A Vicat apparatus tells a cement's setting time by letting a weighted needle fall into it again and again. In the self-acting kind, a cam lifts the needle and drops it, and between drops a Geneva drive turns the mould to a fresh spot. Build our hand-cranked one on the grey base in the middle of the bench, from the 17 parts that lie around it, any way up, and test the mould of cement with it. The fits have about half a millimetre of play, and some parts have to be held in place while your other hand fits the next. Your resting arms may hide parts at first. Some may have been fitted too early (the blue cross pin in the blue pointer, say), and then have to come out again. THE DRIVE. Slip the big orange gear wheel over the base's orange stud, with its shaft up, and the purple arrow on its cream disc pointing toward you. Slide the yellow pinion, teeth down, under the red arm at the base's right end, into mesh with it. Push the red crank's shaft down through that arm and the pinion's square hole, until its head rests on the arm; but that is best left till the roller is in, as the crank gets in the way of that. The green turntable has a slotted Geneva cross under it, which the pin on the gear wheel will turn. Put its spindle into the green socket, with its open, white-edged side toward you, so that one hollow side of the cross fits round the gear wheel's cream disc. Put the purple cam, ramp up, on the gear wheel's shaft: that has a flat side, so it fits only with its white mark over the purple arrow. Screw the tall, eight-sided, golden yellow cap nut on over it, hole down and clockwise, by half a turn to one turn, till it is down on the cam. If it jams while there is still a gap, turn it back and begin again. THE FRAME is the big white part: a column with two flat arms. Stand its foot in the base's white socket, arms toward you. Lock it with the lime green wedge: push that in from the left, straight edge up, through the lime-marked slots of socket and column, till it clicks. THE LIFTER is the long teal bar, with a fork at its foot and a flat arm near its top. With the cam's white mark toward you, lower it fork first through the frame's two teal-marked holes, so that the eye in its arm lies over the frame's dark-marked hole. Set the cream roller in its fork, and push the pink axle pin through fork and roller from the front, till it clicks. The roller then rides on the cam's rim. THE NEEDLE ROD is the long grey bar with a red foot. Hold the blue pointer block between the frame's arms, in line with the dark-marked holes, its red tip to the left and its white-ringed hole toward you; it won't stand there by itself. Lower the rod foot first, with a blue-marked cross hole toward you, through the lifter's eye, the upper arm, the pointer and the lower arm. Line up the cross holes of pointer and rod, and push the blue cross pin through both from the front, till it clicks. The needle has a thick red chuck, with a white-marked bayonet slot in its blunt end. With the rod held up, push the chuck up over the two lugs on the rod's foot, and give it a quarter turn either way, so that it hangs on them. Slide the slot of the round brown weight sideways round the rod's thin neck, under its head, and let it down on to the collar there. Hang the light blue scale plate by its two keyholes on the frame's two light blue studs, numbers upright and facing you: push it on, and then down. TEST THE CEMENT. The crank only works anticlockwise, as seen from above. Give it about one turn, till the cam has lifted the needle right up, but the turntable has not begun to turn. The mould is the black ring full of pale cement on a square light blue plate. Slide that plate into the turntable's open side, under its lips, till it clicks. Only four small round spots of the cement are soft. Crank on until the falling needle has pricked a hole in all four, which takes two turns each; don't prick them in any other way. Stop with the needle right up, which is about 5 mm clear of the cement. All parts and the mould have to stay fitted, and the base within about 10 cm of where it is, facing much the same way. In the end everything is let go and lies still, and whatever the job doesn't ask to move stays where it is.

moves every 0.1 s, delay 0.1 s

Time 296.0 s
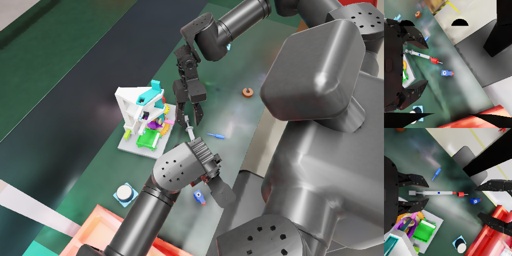C558 R500704384508596473404500470038e570612438 L506700336499594534419519444105e469636246

L487493495500483490500
L486493495500483490500
L486493495501483489500
L486493495501483490500
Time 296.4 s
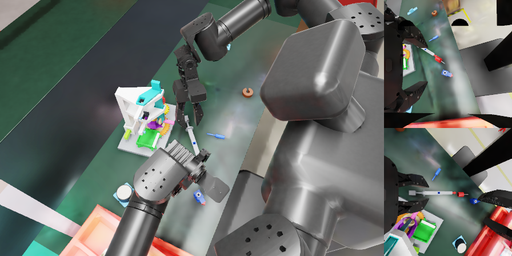C558 R500704384508596473404500470038e570612438 L500696334506593535442532425108e471633236

L485494495500483490500
L487493495500484489500
L485493495500483489500
L485494495500483490500e509497482
